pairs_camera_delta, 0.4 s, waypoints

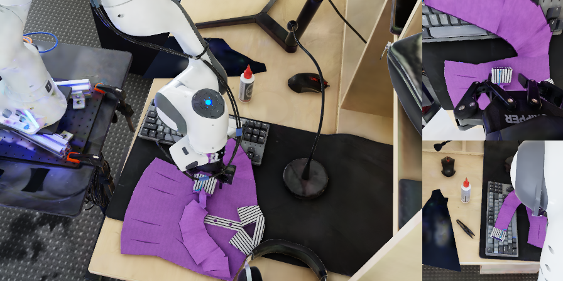R -9 108 1211, -1 53 84, 95 26 -15, 72. Camera 1120, 1 -53 -85

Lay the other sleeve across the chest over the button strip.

position x=-11 y=-49 z=-42 rotation rx=+0.3 ry=-5.9 rz=-9.4 grip=-1
